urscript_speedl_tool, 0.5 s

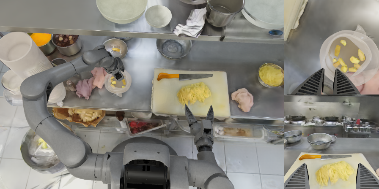R 290 1083 374, 5 35 93, 100 -1 -5, 119. L -135 1192 640, 14 95 28, -85 26 -46, 25. Camera 1294, 0 93 38, 100 0 0

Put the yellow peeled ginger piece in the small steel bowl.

speedl(in_tool([0.000, 0.000, 0.000, 0.00, 0.00, 0.00]), a=5) # right
rq_move(3) # right
speedl(in_tool([0.053, 0.022, 0.037, -0.22, 0.35, 0.10]), a=5) # left
rq_move(200) # left
